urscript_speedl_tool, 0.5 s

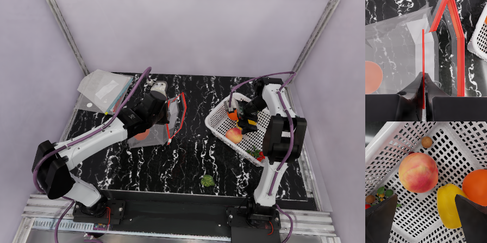R 256 843 548, -50 87 -3, -8 -2 100, 85. L -70 743 530, 29 57 77, 96 -17 -23, 2. Camera 967, 0 83 55, 100 0 0

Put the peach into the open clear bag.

speedl(in_tool([-0.027, 0.000, 0.006, 0.00, -0.02, -0.01]), a=5) # right
rq_move(6) # right
speedl(in_tool([0.001, 0.000, -0.004, 0.00, 0.00, -0.01]), a=5) # left
rq_move(255) # left
